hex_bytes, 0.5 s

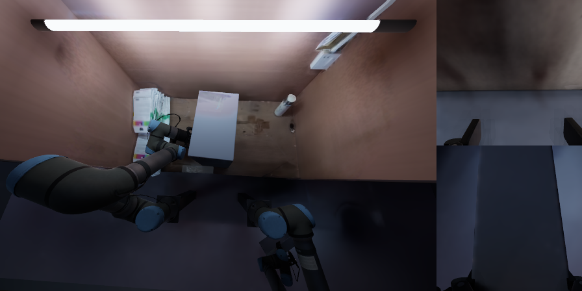R 557 1357 -615, 36 90 23, 52 1 -86, 75. L -155 836 251, 73 68 -8, 11 0 99, 87. Camera 895, -2 97 25, 100 2 0

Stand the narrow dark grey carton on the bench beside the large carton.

8827FF6EB80080080096B80080080080080080000E
